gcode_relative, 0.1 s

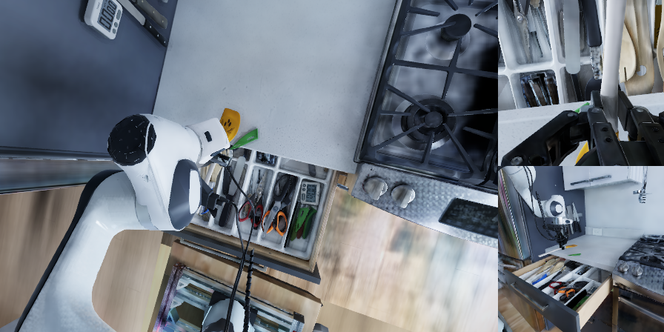R 538 173 72, -3 0 -100, 5 100 0, 20. Camera 580 -33 663, -7 18 -98, 31 -93 -19

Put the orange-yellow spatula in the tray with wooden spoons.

G91 G1 X-8.3 Y-1.8 Z0.1 A0.2 B-0.1 C0.4 S0.0
